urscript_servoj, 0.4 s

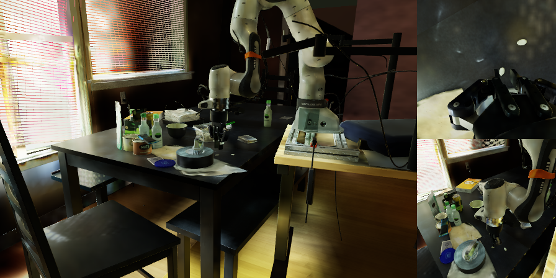R joints 16 27 9 -145 -33 170 4, 371 222 43, 0 -1 -100, -81 59 -1, 25. Camera 9 1421 427, 31 -91 -27, -95 -32 0
servoj([0.2752, 0.4798, 0.1565, -2.5261, -0.5753, 2.9709, 0.0624])
rq_move(182)

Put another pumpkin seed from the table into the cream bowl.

servoj([0.3228, 0.5829, 0.1032, -2.4701, -0.5980, 3.0257, 0.0859])
rq_move(184)
